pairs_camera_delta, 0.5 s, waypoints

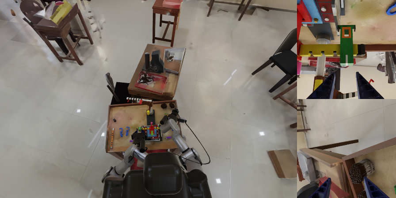R 261 113 1308, 46 -31 83, -23 86 45, 48. L -74 263 1168, -1 -26 97, -100 6 1, 32. Camera 1338, -2 -50 -87

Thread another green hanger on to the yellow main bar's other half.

R: position x=-41 y=+45 z=+30 rotation rx=-5.8 ry=-18.8 rz=+28.6 grip=-1 | L: position x=+0 y=+1 z=+0 grip=+1
